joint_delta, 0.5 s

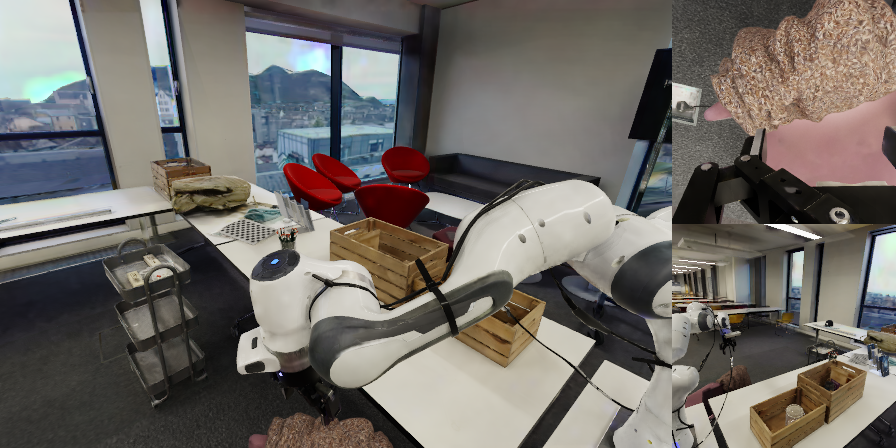R joints 62 44 -9 -70 -2 108 -50, 433 581 203, 7 -16 -98, -95 -30 -2, 88. Camera 52 814 751, 74 -57 -36, -61 -79 1

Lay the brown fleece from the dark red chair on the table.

R519534499550491472461500
